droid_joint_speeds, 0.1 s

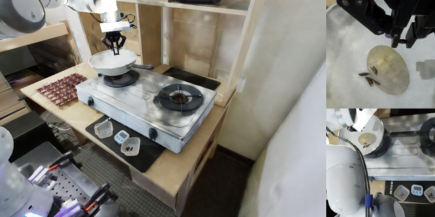R joints 34 43 -18 -63 15 106 -40, 699 298 249, 0 3 -100, 83 -56 -2, 17. Camera 101 -466 624, 61 44 -65, 58 -81 -1

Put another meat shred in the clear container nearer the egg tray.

[0.01, -0.03, 0.00, -0.07, 0.00, 0.04, 0.00, 0.81]
